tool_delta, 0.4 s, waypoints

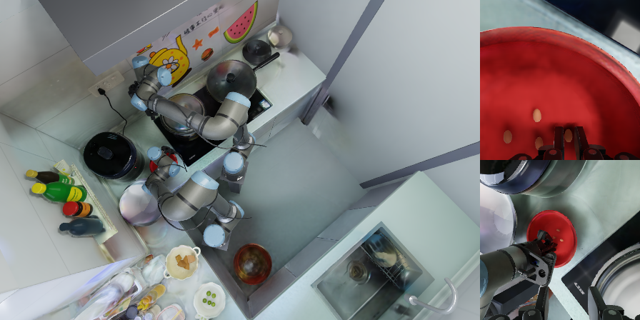R -478 1233 595, -5 88 -47, 10 47 87, 40. L -471 1557 379, 0 100 0, 93 0 -37, 13. Camera 1582, 0 96 27, 100 0 0

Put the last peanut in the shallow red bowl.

R500500499500500500501 L500500448500500500501
